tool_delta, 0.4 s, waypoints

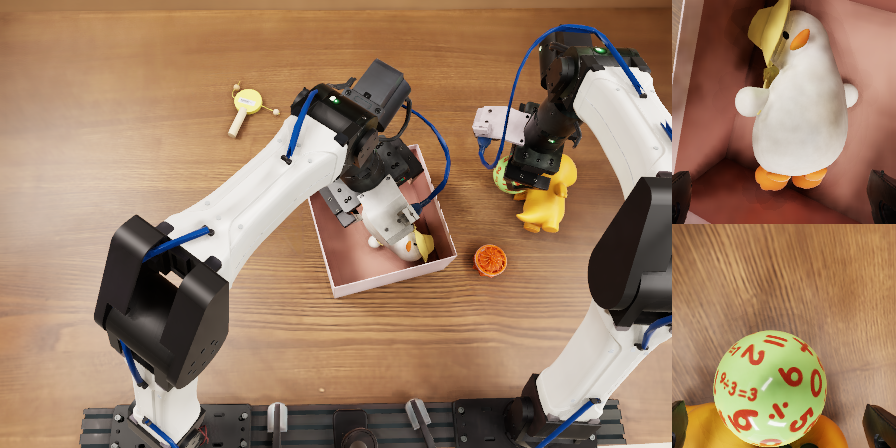R 303 714 338, 0 100 1, 30 -1 95, 87. L 72 668 260, 36 93 0, -80 30 -52, 87. Camera 785, 1 95 31, 100 -1 0

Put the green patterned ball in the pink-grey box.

R495496523501500500501 L502489477506497502501
